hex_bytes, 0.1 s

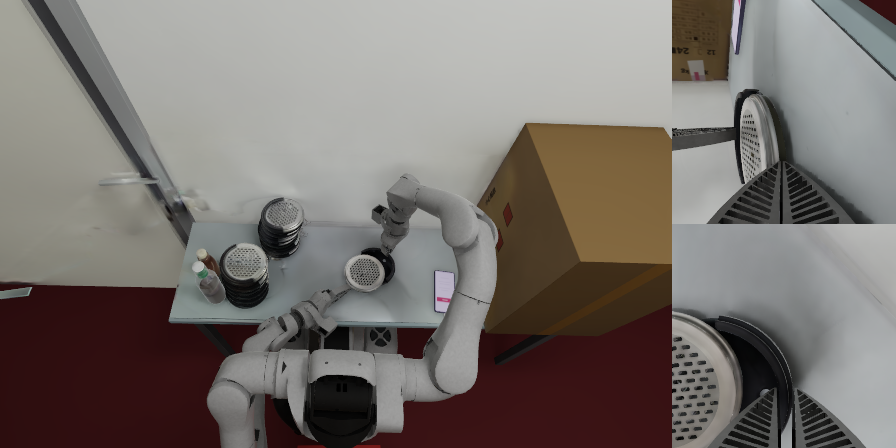R 227 1254 658, 1 100 0, 73 -1 69, 11. L 75 1277 522, 69 39 61, -29 92 -26, 0. Camera 1295, 2 85 53, 100 -3 0

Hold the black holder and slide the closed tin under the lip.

800800800800800800EB57F37EA839800800800FFF
